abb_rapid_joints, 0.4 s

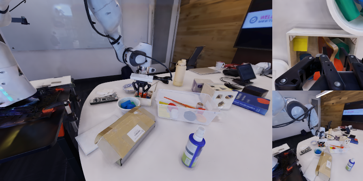R joints -19 61 20 -92 -29 143 -39, 643 -6 70, -6 1 -100, -81 58 6, 29. Camera 359 -603 454, 34 82 -47, 92 -38 0
MoveAbsJ [-19.4,60.6,19.6,-91.8,-29.3,142.7,-39.3], vmax, fine, tool0;
g_MoveTo 28.6;

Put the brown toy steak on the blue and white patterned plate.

MoveAbsJ [-17.5,58.9,16.3,-97.3,-35.3,152.7,-37.3], vmax, fine, tool0;
g_MoveTo 28.1;
